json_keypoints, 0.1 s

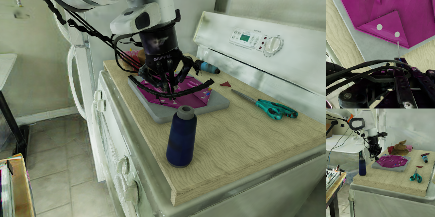R 489 -53 131, 23 -13 -96, 79 -55 26, 6. Camera 217 -372 348, 52 67 -53, 81 -59 5
{"arm": {"points": [462.0, -36.7, 247.1, 479.0, -45.6, 127.9, 499.2, -59.7, 134.6]}}

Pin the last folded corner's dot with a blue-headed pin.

{"arm": {"points": [465.6, -32.3, 240.9, 484.5, -42.6, 122.4, 500.7, -54.0, 127.8]}}
